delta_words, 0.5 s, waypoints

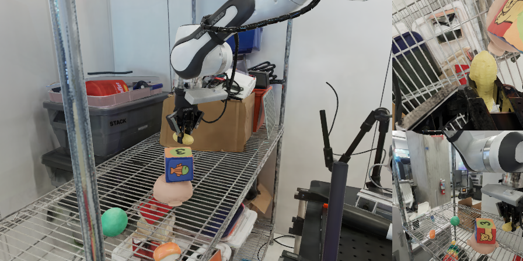R -39 328 910, -8 100 5, -76 -3 -65, 24. Camera 469, 0 31 95, 100 0 0

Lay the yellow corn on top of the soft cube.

R left 3 up 41 near 85 tipnear 2 tipright 4 close 23
